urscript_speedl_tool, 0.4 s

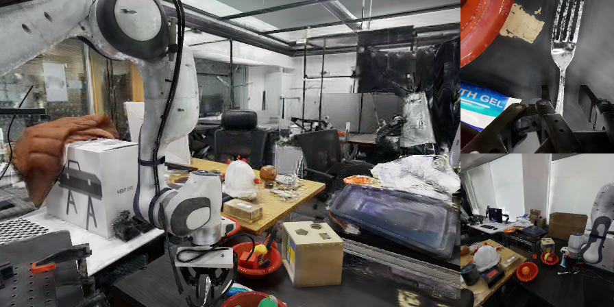R -73 527 663, -2 100 1, -100 -2 3, 36. Camera 547, 0 20 98, 100 1 0

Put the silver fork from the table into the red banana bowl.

speedl(in_tool([0.002, -0.002, -0.001, 0.00, 0.00, 0.00]), a=5)
rq_move(150)
